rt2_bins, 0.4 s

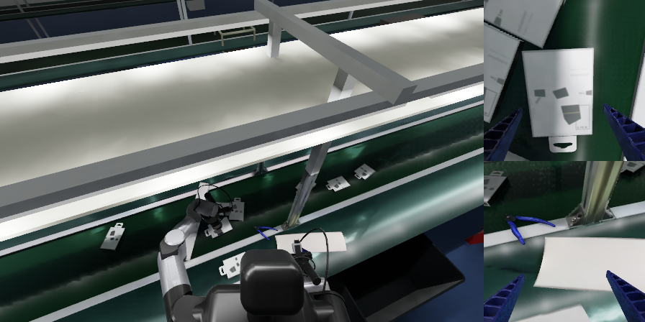R 336 -216 88, 80 12 -59, 14 -99 -2, 103. L 498 188 47, 9 -20 -98, -91 -42 0, 103. Camera -50 38 1284, 65 0 -76, -2 -100 -2

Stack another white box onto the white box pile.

0 128 128 128 128 128 128 0 130 130 107 121 124 129 0
